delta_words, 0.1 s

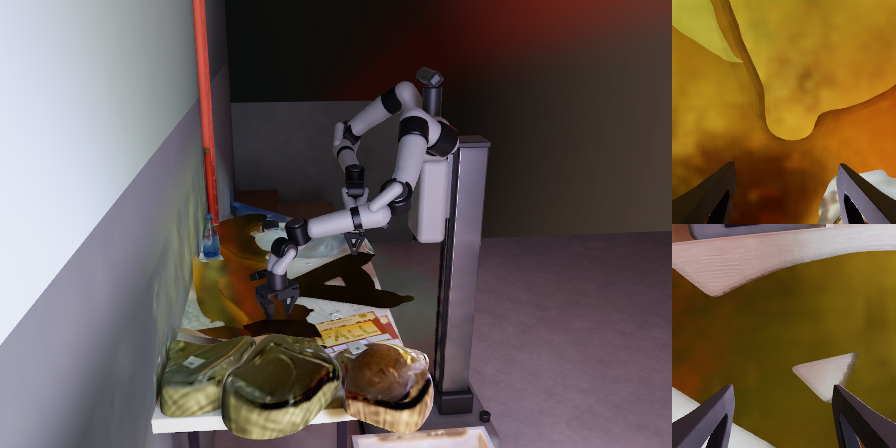R 59 734 1785, -1 100 1, 1 1 -100, 54. L -158 792 1441, 1 100 -1, 76 0 65, 55. Camera 840, 0 34 94, 100 0 0

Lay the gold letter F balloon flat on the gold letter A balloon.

R right 0 open 1 L down 3 away 2 tipaway 0 open 1
